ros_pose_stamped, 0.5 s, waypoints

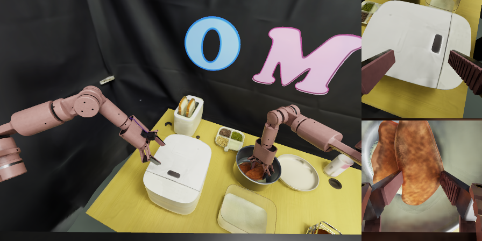R 468 -373 75, -14 -9 -99, -82 -54 17, 59. L 442 75 263, -7 -57 -82, -99 12 1, 81. Base. Camera 60 -1 841, 70 0 -71, 1 -100 0
right_pose: {position: {x: 0.4676, y: -0.3734, z: 0.0745}, orientation: {x: 0.877, y: -0.472, z: -0.043, w: 0.073}}
right_gripper: {position: 0.0587}
left_pose: {position: {x: 0.4422, y: 0.0750, z: 0.2628}, orientation: {x: 0.633, y: -0.713, z: 0.198, w: 0.227}}
left_gripper: {position: 0.0805}
base: {forward: 0.0000, left: 0.0000, turn_left: 0.000}

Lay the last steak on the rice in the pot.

right_pose: {position: {x: 0.4647, y: -0.3758, z: 0.0524}, orientation: {x: 0.879, y: -0.470, z: -0.042, w: 0.073}}
right_gripper: {position: 0.0183}
left_pose: {position: {x: 0.4424, y: 0.0755, z: 0.2630}, orientation: {x: 0.634, y: -0.713, z: 0.201, w: 0.223}}
left_gripper: {position: 0.0814}
base: {forward: 0.0000, left: 0.0000, turn_left: -0.001}
